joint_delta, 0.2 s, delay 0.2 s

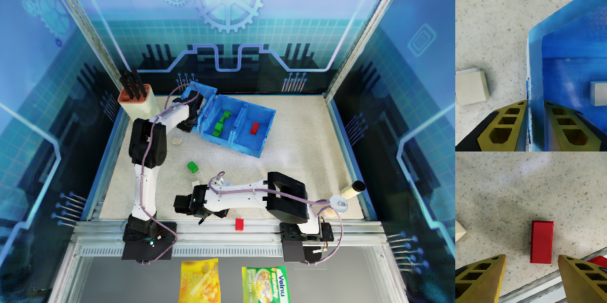R joints 83 119 87 -66 23 111, 109 41 56, 36 -17 -92, -45 -89 -1, 62. L joints -18 132 106 -49 -22 -84, 493 210 50, 33 29 -90, 90 -39 20, 14. Camera -113 2 847, 50 0 -87, 0 -100 0

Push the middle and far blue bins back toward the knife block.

R499497503481497502501 L500500500500500500486
